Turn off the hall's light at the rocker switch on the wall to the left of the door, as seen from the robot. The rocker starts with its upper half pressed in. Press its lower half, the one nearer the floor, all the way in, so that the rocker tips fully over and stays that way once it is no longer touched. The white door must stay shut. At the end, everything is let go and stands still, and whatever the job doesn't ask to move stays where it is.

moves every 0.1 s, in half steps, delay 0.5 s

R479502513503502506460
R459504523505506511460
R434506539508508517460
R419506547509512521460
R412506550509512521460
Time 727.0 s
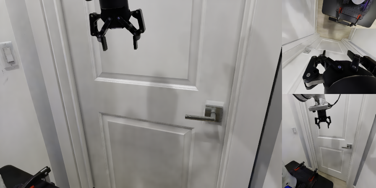C522 R485525390506599509402505518085e409451288

R432504537506510517460
R434506537506510517460
R428506539508512519462
R419506547511514521471
R436504536508512517479
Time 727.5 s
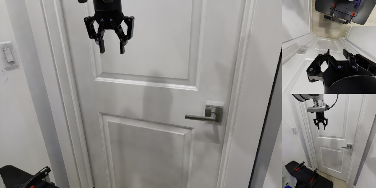C522 R477526396499599513402496521052e410451288

R437504540508512517488
R431504545510512517500
R422506552513514521500
R439506542510512515500
R439508542510512515500
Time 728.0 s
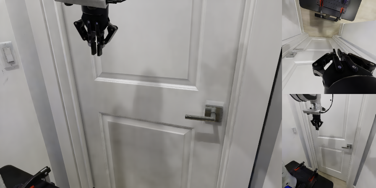C522 R463527403488598517405483526008e411451288

R433506545510514517500
R422506552511514521500
R439506542508512515500
R439506542508512515500
R433506547510514517500
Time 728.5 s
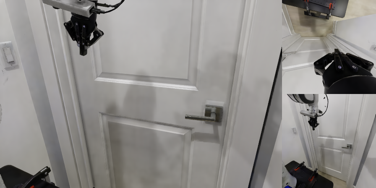C522 R451528410478595523409472530000e412451288

R422506552513514521500
R441506540508512517500
R439508540508512517500
R435506545508514519500
R424506552511514521500
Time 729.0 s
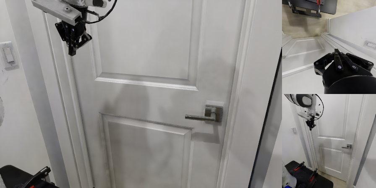C522 R438529417469591529414460533000e413451289

R441506540508512515500
R439508542508512515500
R435506545508514517500
R424506550511514521500
R441506540508512515500
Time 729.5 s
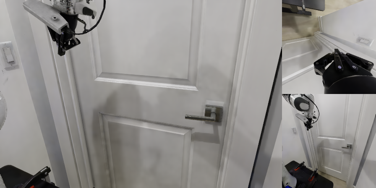C522 R425530425460584536422448535000e414450290

R441508540506512515500
R437508544508512517500
R426506552511514521500
R443508540508510515500
R443510542508510513500
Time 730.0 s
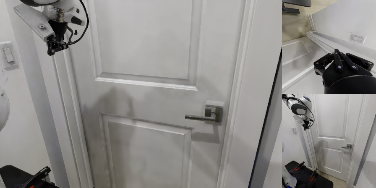C522 R412531433453577543431438537000e416450293

R441508546510510515500
R430506553512510517500
R445506545510508513500
R444506550510508513500
R439502556512510515500
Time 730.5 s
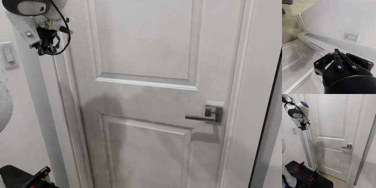C522 R399532440447569549442428539000e418449298

R431502561512510517500
R444504552509508511500
R452504550509508509500
R460502547509508509500
R463500545509508509500
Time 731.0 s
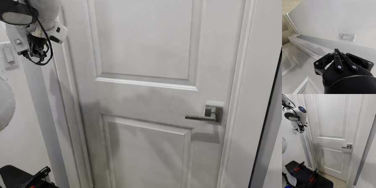C522 R387534446443561556453421538000e418448304

R467500541507508505500
R478500533504506503500
R479498529504506501500
R483496526506504501500
R485496526506504501500
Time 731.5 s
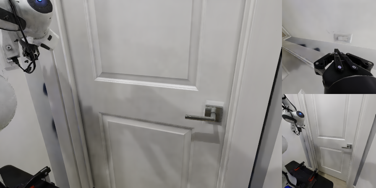C522 R376535452440552561463414536000e417447312

R485498524506504501500
R487498522504504501500
R487498522504504501500
R486498520504504501500
R490496519
